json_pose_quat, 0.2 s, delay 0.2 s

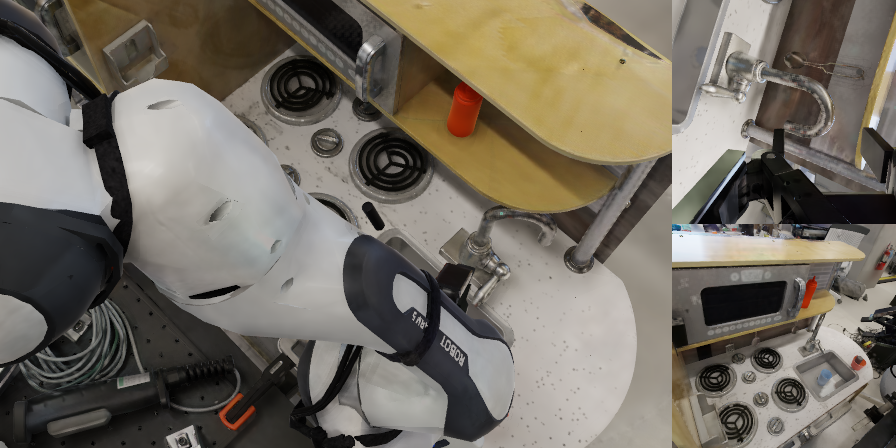R 567 -201 235, 79 33 -52, 41 33 85, 58. Camera 229 -361 1155, 29 32 -90, 74 -67 0
{"arm": {"position": [0.567, -0.201, 0.235], "rotation": [0.303, 0.428, 0.759, 0.387], "gripper": 0.058}}

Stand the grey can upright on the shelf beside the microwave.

{"arm": {"position": [0.560, -0.233, 0.203], "rotation": [0.203, 0.566, 0.666, 0.441]}}
